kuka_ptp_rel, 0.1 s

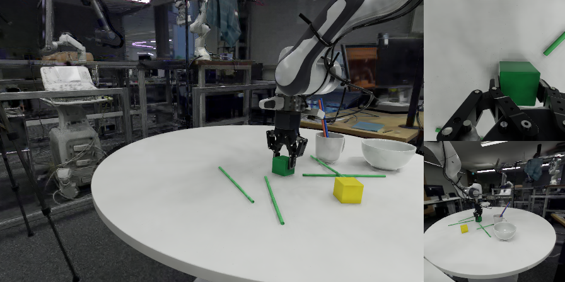R joints -1 35 2 -109 3 143 -95, 626 16 35, 0 4 -100, -100 -7 0, 51. Camera 95 624 319, 81 -52 -26, -54 -84 0

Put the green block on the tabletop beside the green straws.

PTP_REL {A1 0.01, A2 0.01, A3 -0.04, A4 0.03, A5 -0.04, A6 -0.10, A7 0.02}
GRIP(10.6)
